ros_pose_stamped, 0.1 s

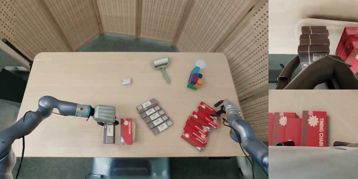R 425 -493 44, 8 56 -82, 77 -56 -31, 75, tips -22 83 128, -36 145 137, -41 83 88, -49 72 69, -62 80 53. L 325 112 114, -51 -2 -86, 4 -100 0, 47, tips 15 88 122, 32 127 140, 31 77 82, 45 70 68, 61 81 61. Camera 223 -27 897, 36 1 -93, 2 -100 0
right_pose: {position: {x: 0.4248, y: -0.4926, z: 0.0435}, orientation: {x: -0.869, y: -0.396, z: -0.161, w: 0.249}}
right_gripper: {position: 0.0748}
right_thumb: {thumb_x: -0.0217, thumb_y: 0.0831, thumb_z: 0.1277}
right_index: {index_x: -0.0365, index_y: 0.1446, index_z: 0.1373}
right_middle: {middle_x: -0.0407, middle_y: 0.0831, middle_z: 0.0877}
right_ring: {ring_x: -0.0491, ring_y: 0.0724, ring_z: 0.0685}
right_little: {little_x: -0.0622, little_y: 0.0802, little_z: 0.0529}
left_pose: {position: {x: 0.3248, y: 0.1122, z: 0.1144}, orientation: {x: 0.965, y: 0.020, z: -0.263, w: 0.004}}
left_gripper: {position: 0.0465}
left_thumb: {thumb_x: 0.0151, thumb_y: 0.0877, thumb_z: 0.1216}
left_index: {index_x: 0.0317, index_y: 0.1266, index_z: 0.1398}
left_middle: {middle_x: 0.0309, middle_y: 0.0770, middle_z: 0.0820}
left_ring: {ring_x: 0.0450, ring_y: 0.0695, ring_z: 0.0682}
left_little: {little_x: 0.0610, little_y: 0.0806, little_z: 0.0605}

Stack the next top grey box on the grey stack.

right_pose: {position: {x: 0.4252, y: -0.4927, z: 0.0438}, orientation: {x: -0.869, y: -0.396, z: -0.161, w: 0.249}}
right_gripper: {position: 0.0831}
right_thumb: {thumb_x: -0.0216, thumb_y: 0.0835, thumb_z: 0.1274}
right_index: {index_x: -0.0365, index_y: 0.1441, index_z: 0.1374}
left_pose: {position: {x: 0.3239, y: 0.1108, z: 0.1135}, orientation: {x: 0.965, y: 0.019, z: -0.262, w: 0.005}}
left_gripper: {position: 0.0313}
left_thumb: {thumb_x: 0.0152, thumb_y: 0.0876, thumb_z: 0.1217}
